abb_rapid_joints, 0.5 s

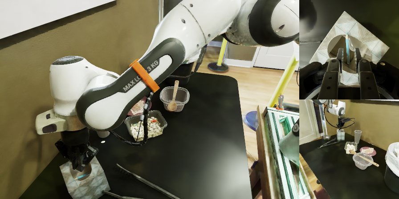R joints 10 54 22 -73 -10 133 -69, 700 369 157, 6 22 -97, 99 10 9, 22. Camera 356 563 654, 32 -73 -61, -93 -38 -4
MoveAbsJ [9.9,54.4,22.3,-72.6,-10.3,133.4,-68.6], vmax, fine, tool0;
g_MoveTo 22.1;

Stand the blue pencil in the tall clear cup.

MoveAbsJ [10.7,58.0,22.4,-68.6,-10.6,131.6,-70.2], vmax, fine, tool0;
g_MoveTo 22.8;
